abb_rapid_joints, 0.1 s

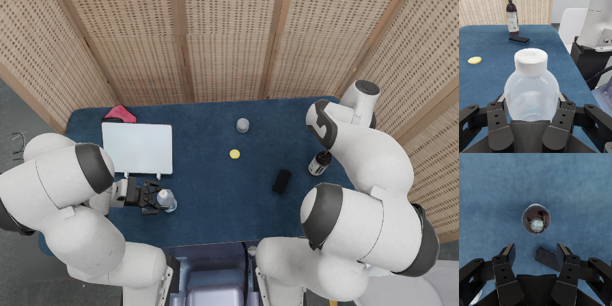R joints -7 -11 -16 -140 -3 129 22, 423 -432 241, -1 1 -100, -100 -5 0, 56. L joints -6 6 35 -164 -62 107 126, 255 187 111, 4 -91 -42, -100 -5 0, 56. Camera -82 -31 1149, 46 -3 -89, -2 -100 2
T_ROB_R: MoveAbsJ [-7.0,-10.7,-16.2,-139.8,-3.4,129.1,21.6], vmax, fine, tool0;
T_ROB_R: g_MoveTo 56.1;
T_ROB_L: MoveAbsJ [-6.3,6.5,34.9,-163.6,-61.8,106.9,126.2], vmax, fine, tool0;
T_ROB_L: g_MoveTo 56.2;

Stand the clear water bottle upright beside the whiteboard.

T_ROB_R: MoveAbsJ [-7.5,-9.5,-17.1,-138.8,-3.5,129.5,20.0], vmax, fine, tool0;
T_ROB_R: g_MoveTo 56.3;
T_ROB_L: MoveAbsJ [-6.3,8.5,34.4,-163.1,-63.0,106.3,127.8], vmax, fine, tool0;
T_ROB_L: g_MoveTo 16.2;
